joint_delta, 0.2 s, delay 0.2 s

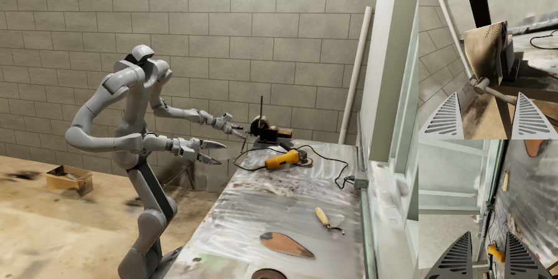R joints -111 -32 14 -137 122 -17 -20, 475 -155 254, 84 48 -26, -20 -17 -96, 73. L joints 100 17 -45 -86 -12 7 -14, 351 759 48, 76 50 -42, 44 -87 -24, 120. Camera 956 -1673 911, -32 88 -34, 94 34 0

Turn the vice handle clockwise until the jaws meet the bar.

R500500500500500500500501 L412486497615480490537499
